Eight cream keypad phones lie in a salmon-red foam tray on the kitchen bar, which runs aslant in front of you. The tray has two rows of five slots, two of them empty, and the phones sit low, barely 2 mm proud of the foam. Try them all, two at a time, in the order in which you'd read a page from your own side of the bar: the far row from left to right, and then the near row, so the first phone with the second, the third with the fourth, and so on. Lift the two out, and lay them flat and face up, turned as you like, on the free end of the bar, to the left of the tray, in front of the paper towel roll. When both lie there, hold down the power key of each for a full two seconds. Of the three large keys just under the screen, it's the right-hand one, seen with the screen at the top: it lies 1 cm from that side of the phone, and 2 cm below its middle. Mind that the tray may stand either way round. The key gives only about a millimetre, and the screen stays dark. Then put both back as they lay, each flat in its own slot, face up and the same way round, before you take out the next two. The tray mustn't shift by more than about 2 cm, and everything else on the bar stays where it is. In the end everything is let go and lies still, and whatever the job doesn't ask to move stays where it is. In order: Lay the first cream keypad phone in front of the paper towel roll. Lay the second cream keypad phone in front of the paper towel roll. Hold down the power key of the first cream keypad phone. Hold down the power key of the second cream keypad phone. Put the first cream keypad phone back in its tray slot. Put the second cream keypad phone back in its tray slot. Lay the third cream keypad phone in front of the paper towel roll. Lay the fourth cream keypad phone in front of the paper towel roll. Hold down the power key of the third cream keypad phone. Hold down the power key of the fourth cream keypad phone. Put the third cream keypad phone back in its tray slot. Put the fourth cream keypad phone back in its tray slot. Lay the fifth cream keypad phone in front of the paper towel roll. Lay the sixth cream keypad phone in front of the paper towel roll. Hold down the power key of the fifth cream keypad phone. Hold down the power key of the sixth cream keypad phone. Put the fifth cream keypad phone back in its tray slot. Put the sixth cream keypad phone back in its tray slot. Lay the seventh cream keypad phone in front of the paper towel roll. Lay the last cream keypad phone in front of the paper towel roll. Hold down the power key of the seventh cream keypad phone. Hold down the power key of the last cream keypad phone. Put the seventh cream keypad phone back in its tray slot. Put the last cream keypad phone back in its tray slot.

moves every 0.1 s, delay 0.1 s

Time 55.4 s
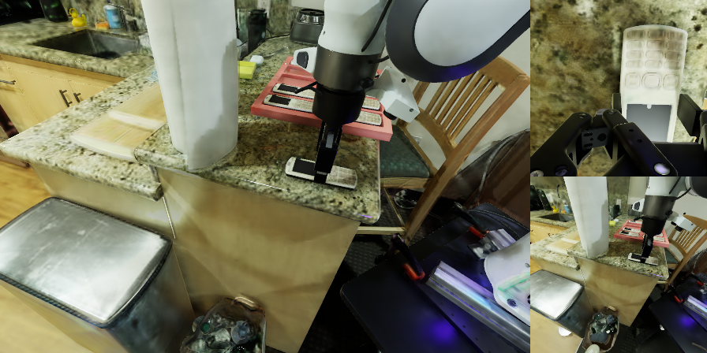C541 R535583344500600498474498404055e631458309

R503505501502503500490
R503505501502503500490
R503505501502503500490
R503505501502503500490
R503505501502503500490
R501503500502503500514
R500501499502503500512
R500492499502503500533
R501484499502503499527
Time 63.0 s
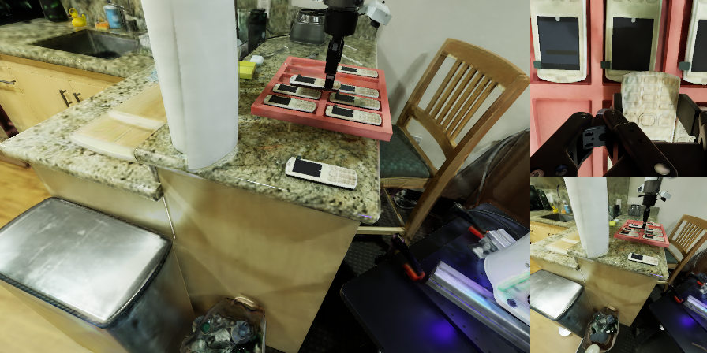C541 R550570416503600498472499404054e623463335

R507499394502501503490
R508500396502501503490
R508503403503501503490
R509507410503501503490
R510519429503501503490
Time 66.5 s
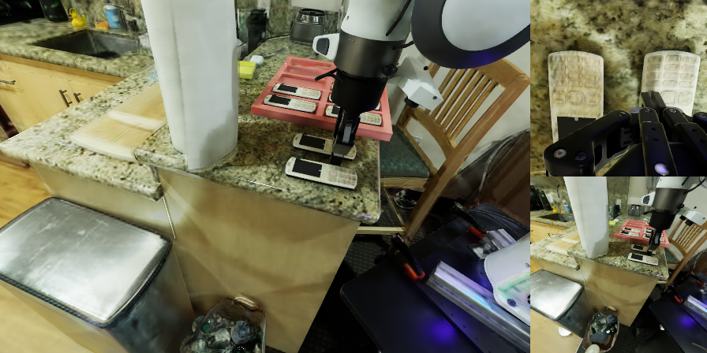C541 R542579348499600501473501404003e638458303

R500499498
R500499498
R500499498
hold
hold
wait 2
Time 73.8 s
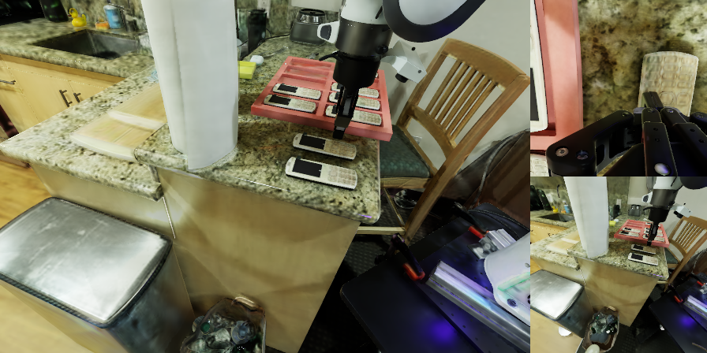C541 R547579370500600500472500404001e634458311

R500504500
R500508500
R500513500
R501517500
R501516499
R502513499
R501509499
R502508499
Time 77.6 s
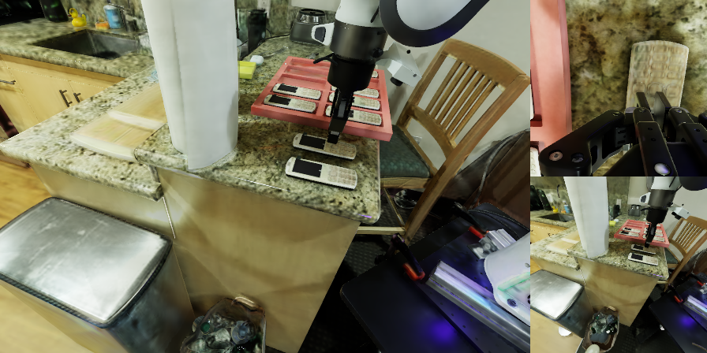C541 R543579365500600501473501404017e633458311

R476500436499502499540
R482506449498503500540
R491510470498503500540
R495514484497503500537
R498514492497503501527
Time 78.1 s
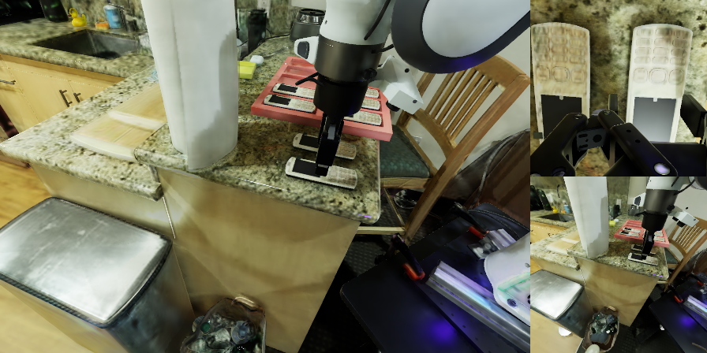C541 R535580346501600502475502403065e633458308

R499513494498503501518
R499508495498503501508
R499504495499503501500
R499501496499503501500
R500500496499503500500
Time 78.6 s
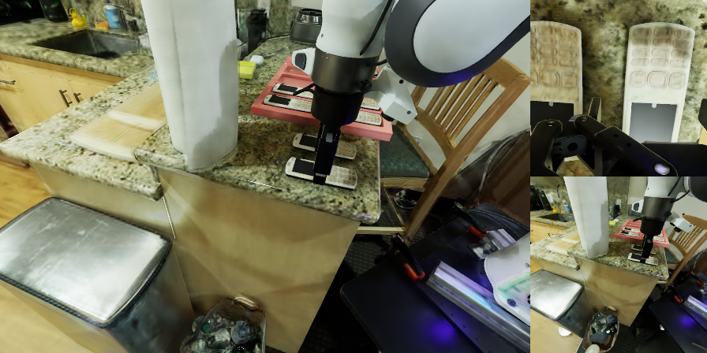C541 R535583345501600501475501403088e631459310

R500500496
R500500496
R500500496
R500500496
R500500496
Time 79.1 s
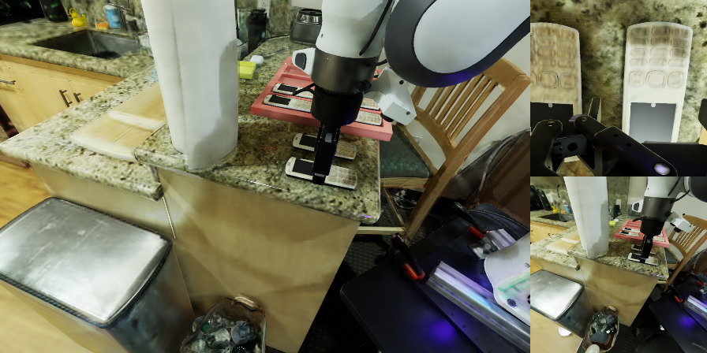C541 R534583345501600501473501404088e631459310

R501500498
hold
hold
hold
hold
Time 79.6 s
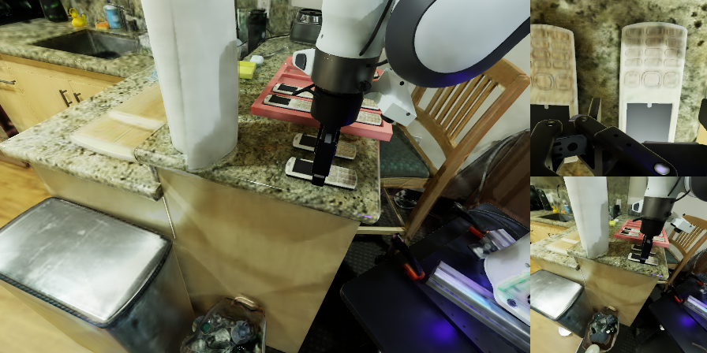C541 R534583344500600500472500404088e631459310

hold
hold
R501500499500499500460
R501501500500499500460
R501501500500499500460
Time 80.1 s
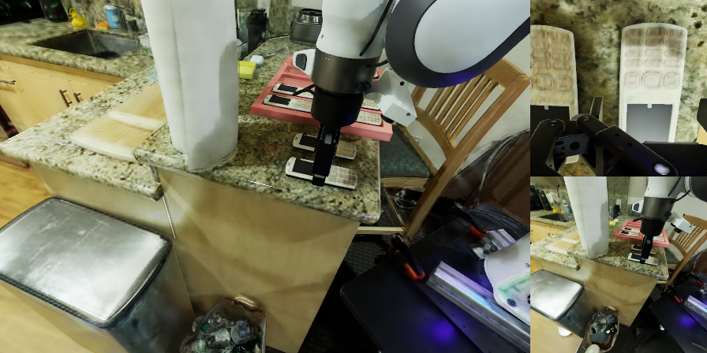C541 R534583344500600500472500404080e631459310

R500502500500499500460
R500502500500499500460
R499502500500499500460
R499492500500499500460
R499482500500499500460
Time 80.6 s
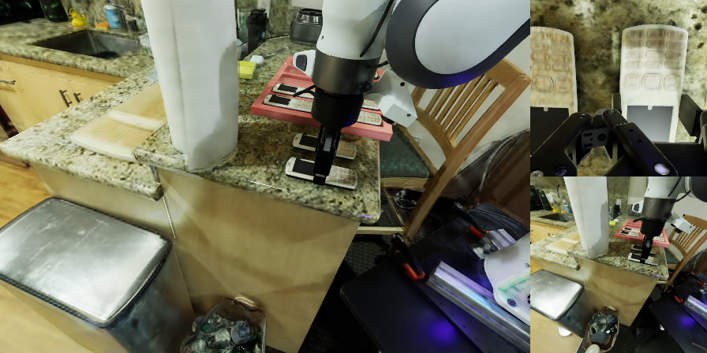C541 R535584344501600500472500404055e631458309

R500466509
R500451518
R501453544
R503462566
R505478583
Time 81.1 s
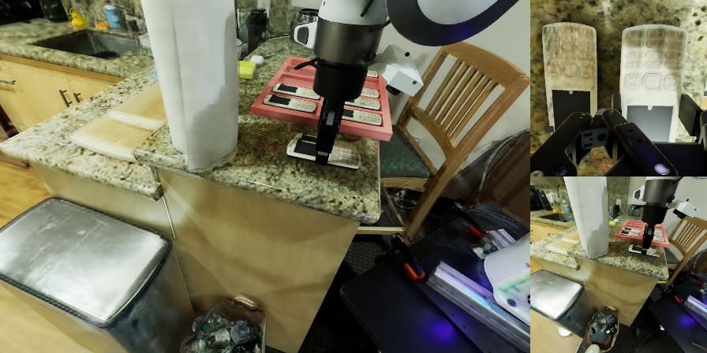C541 R535574350501600499472500404055e633458309

R506490592
R503498595
R500501594
R498502594
R497501595
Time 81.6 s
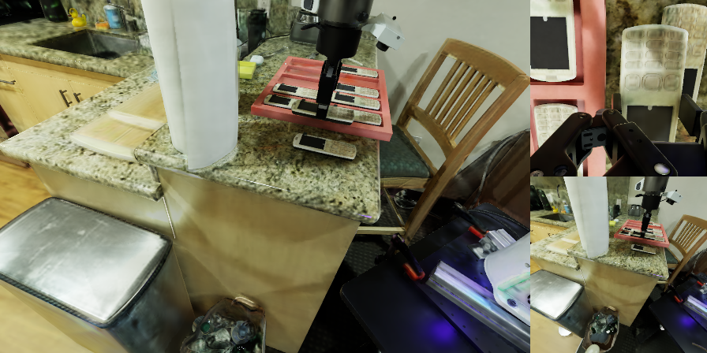C541 R539569382499600500471499404055e629459318

R497500596500499499490
R497499597
R498499598
R498499599
R497499599501498498490
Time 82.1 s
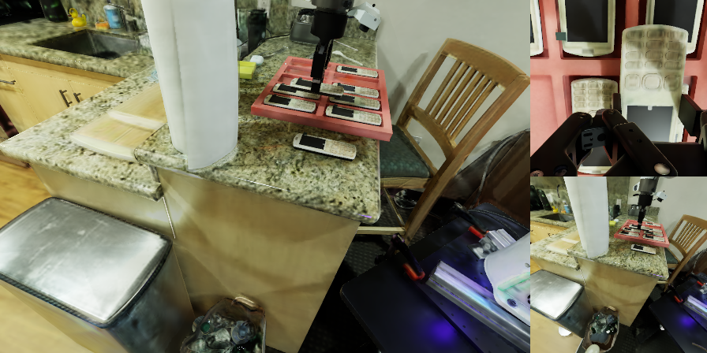C541 R541570418499600499470499405055e620466338

R497499600501498498490
R497499598
R497500597
R497502590
R497505584
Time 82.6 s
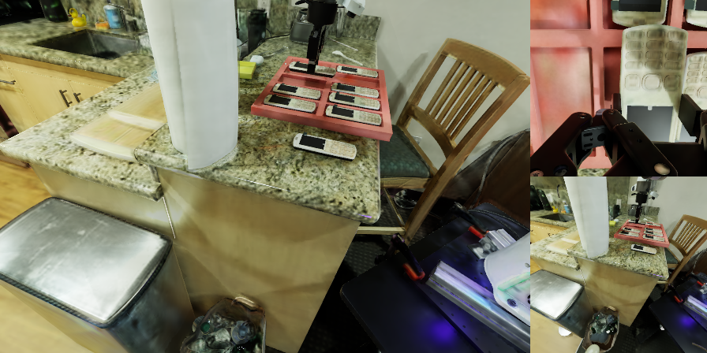C541 R542570447500600499470499405055e613476355

R497511566
R497515552
R497515535
R498512524
R499506516
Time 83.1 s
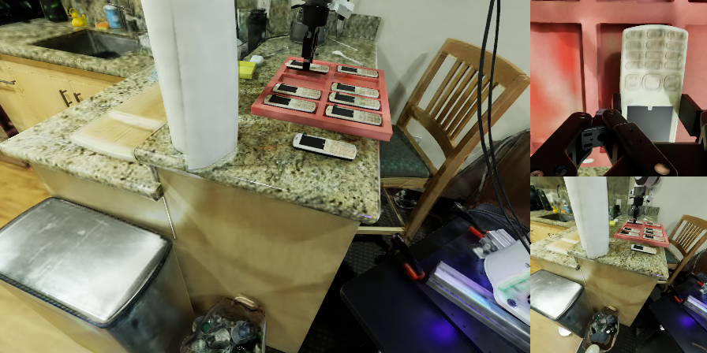C541 R541576464500600498470498404055e608490368

R501502513
R502498511
R502496511
R502495510
R502496510
R502496510
R502496510
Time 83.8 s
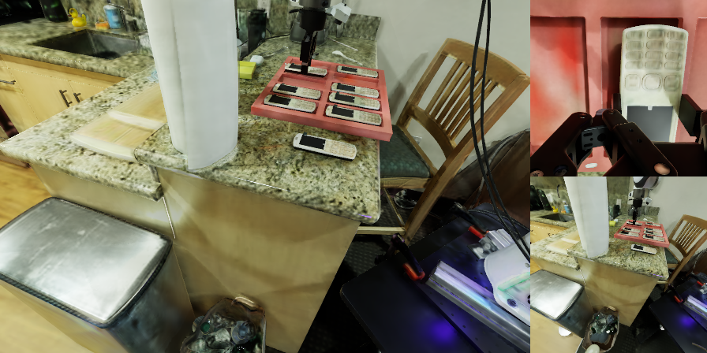C541 R541578466500600498470498404055e607492369

R502497508
R501498506
R501499503
hold
hold
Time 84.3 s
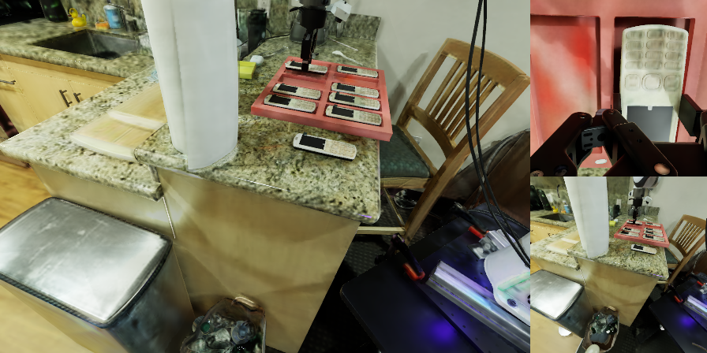C541 R541577468501600500471501404055e607493370

hold
hold
hold
hold
hold
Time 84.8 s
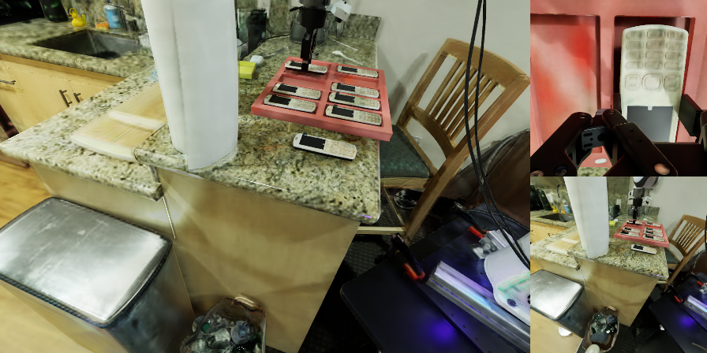C541 R541577468500600500471500404055e607494370

hold
R502504499
R502508498500501500490
R502510498
R502512499
R501511499
R500510500
R499507500
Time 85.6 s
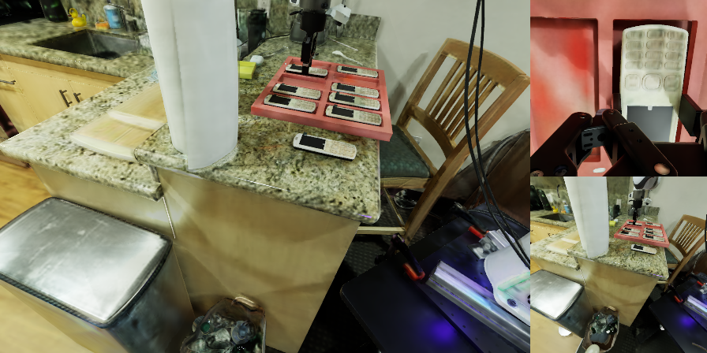C541 R542580468501600499471499404055e607494371

R499505501
R499505501
R499505501
R499505501
R499505501
R499505501
R499505501
R499502500502501501514
R500500499502501501512
R500491499501501501533
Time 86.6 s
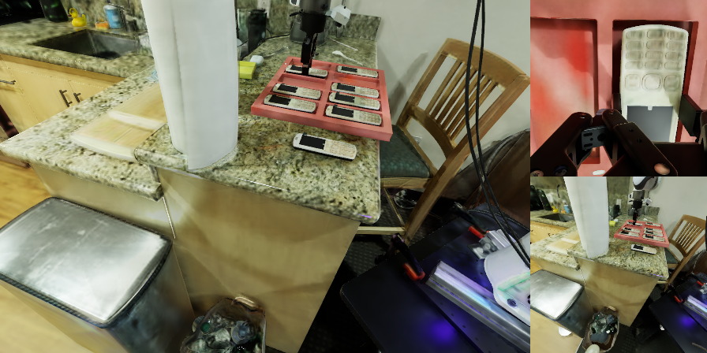C541 R542580467501600498471499404058e607494371

R501481501502501501527
R504477482501502501518
R505475461501501500509
R507481432
R510486411
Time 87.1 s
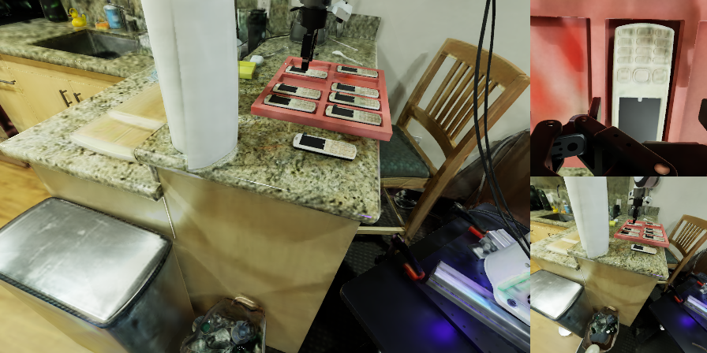C541 R541576464500600500472500404088e608489367

R514491398
R519494391500503499500
R522495390500504500500
R524495391500504500500
R524495393501504501500
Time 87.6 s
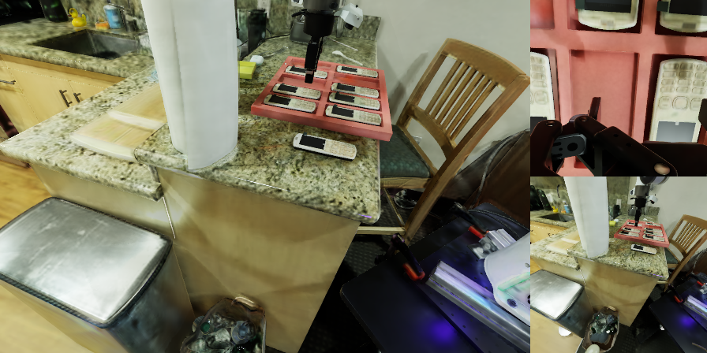C541 R540575432501600499474500404088e615471348

R523495395501504501500
R522496396501504501500
R522496398501505502500
R520496401501505502500
R520495405501505502500
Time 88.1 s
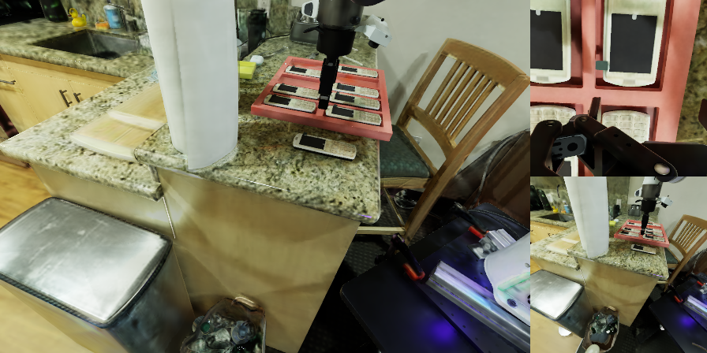C541 R544575395502600499473500404088e625461326

R518500415501504502500
R517505424501504503500
R514514446501504503500
R512521463501505502500
R509521481500505502500
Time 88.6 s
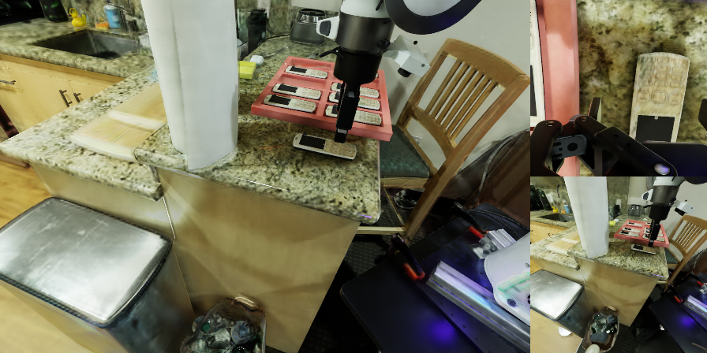C541 R548577367502600500474501404088e635458309

R505518490499505502500
R502512495499504502500
R500509496499504502500
R499506496498504502500
R498504496498504502500
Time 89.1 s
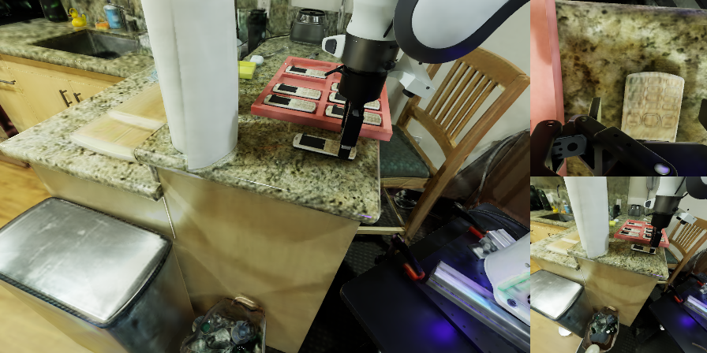C541 R550583365502600502473502404088e636458308

R498503496498504502500
R498502496498504502500
R498502496498504501500
R498502496498504501500
R498501497499503501500
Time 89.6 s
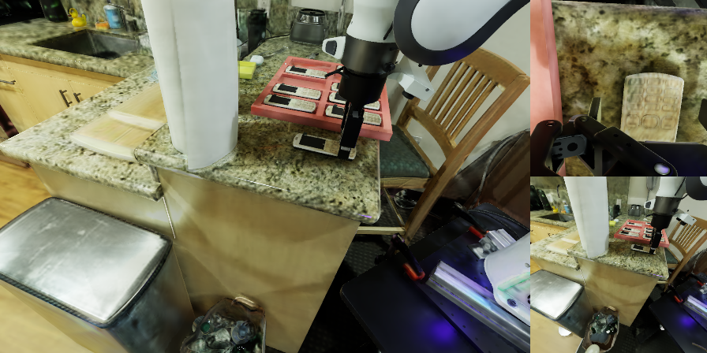C541 R550583364501600501471501404088e635458308

R499501498
hold
hold
hold
hold
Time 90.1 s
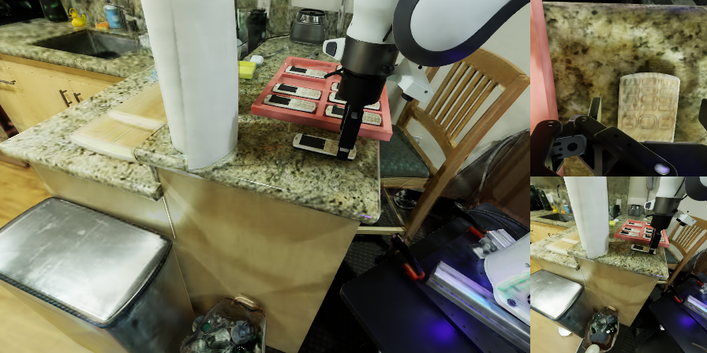C541 R550584363500600500469500405088e635458308

hold
R500500501500500500460
R500501500500500500460
R500501500500500500460
R500502500500500500460
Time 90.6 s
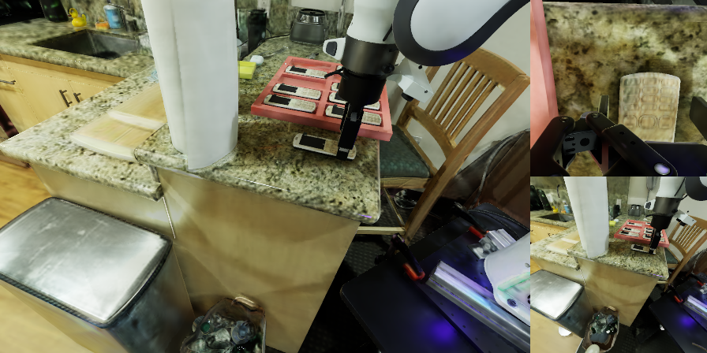C541 R550584364500600500469500405070e636458309

R500502500500500500460
R500502500500500500460
R500492500500500500460
R500482500500500500460
R501466508500500500460
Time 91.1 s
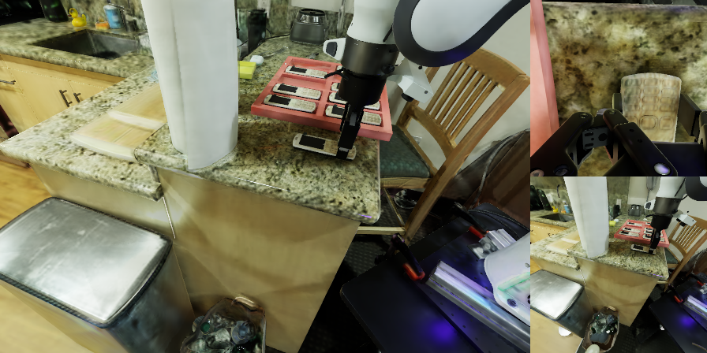C541 R550584364500600500469500405054e636458308

R502451516
R504453540
R506461561
R509476579500497498490
R510488589499497497490
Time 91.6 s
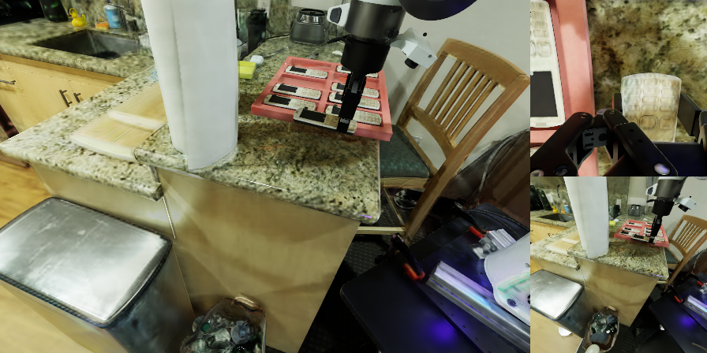C541 R549572374497600501467500406054e637458309

R507497593498496497490
R504501594498496496490
R503501594498496496490
R502500594498496496490
R502498594498496497490
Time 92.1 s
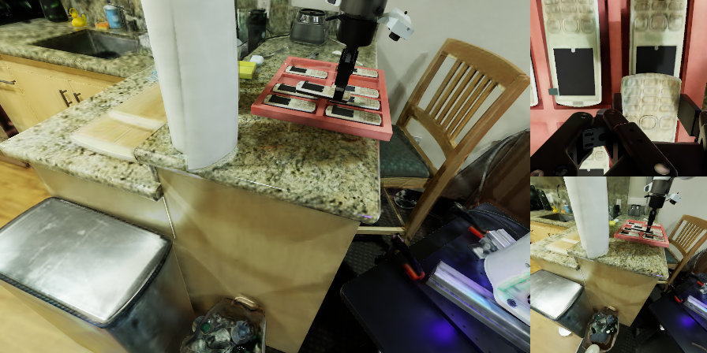C541 R553570407498600502467501406054e629460325

R502497595498496497490
R502496596498496497490
R503496596499496497490
R502496597499496497490
R503497597499497498490
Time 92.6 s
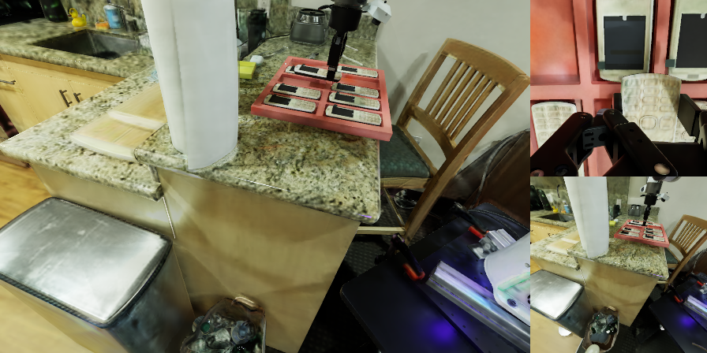C541 R555571440498600501468501405054e620468345

R503497595498497498490
R503497594498497498490
R502499586498497498490
R502501579499497498490
R501507562499497499490
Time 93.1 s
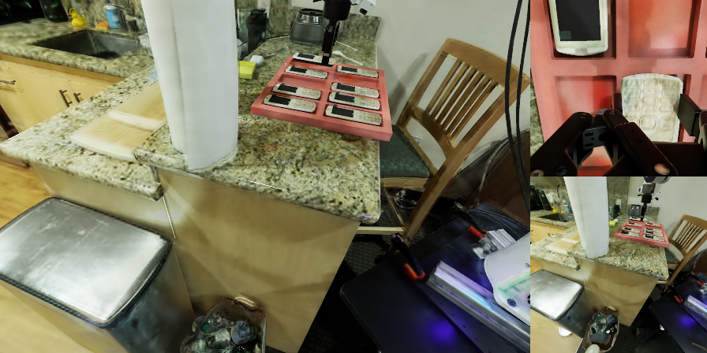C541 R556572473499600500468500405054e613486367

R501512548500497499490
R502512531500497499490
R504509520500497499490
R506502512500497499490
R507497508500497499490
